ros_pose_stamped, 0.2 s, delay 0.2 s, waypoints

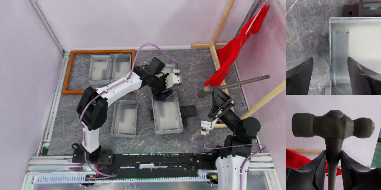R 229 -235 326, 74 67 11, -26 13 96, 26. L 307 -43 148, 7 -64 -76, -99 -12 1, 59. Camera -165 30 998, 48 4 -88, 5 -100 -2
right_pose: {position: {x: 0.2293, y: -0.2347, z: 0.3261}, orientation: {x: 0.184, y: 0.641, z: 0.633, w: 0.394}}
right_gripper: {position: 0.0256}
left_pose: {position: {x: 0.3075, y: -0.0429, z: 0.1475}, orientation: {x: 0.703, y: -0.623, z: 0.255, w: 0.230}}
left_gripper: {position: 0.0590}

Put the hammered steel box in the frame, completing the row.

right_pose: {position: {x: 0.2269, y: -0.2340, z: 0.3351}, orientation: {x: 0.175, y: 0.637, z: 0.633, w: 0.404}}
right_gripper: {position: 0.0000}
left_pose: {position: {x: 0.3070, y: -0.0413, z: 0.1466}, orientation: {x: 0.702, y: -0.624, z: 0.256, w: 0.229}}
left_gripper: {position: 0.0597}
